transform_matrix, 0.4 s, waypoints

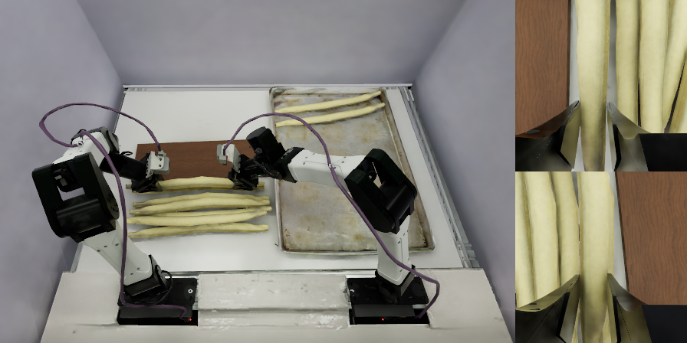R 310 109 63, 6 79 -60, 100 -4 4, 28. L 305 332 65, 10 -68 -73, -99 -11 -3, 27. Camera -109 45 859, 50 -1 -87, -1 -100 1
right matrix: -0.009 0.998 0.061 0.310 0.606 -0.043 0.795 0.109 0.796 0.044 -0.604 0.063; gripper: 0.028
left matrix: 0.060 -0.993 0.102 0.305 -0.728 -0.114 -0.676 0.332 0.683 -0.033 -0.729 0.065; gripper: 0.027

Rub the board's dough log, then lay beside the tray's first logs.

right matrix: -0.010 0.998 0.068 0.372 0.600 -0.049 0.798 0.105 0.800 0.049 -0.598 0.086; gripper: 0.012
left matrix: 0.056 -0.993 0.102 0.361 -0.732 -0.111 -0.672 0.329 0.679 -0.037 -0.733 0.084; gripper: 0.012
